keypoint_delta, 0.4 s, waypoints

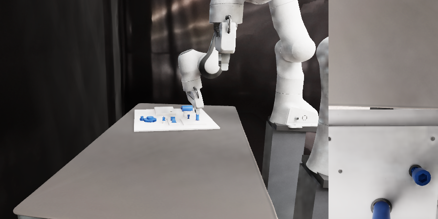R 156 316 1267, 21 98 2, -10 0 100, 15. L 166 59 781, -1 100 2, 12 -2 99, 78. Camera 374, 0 23 97, 100 0 0

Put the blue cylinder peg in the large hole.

R500505500500501505500501496
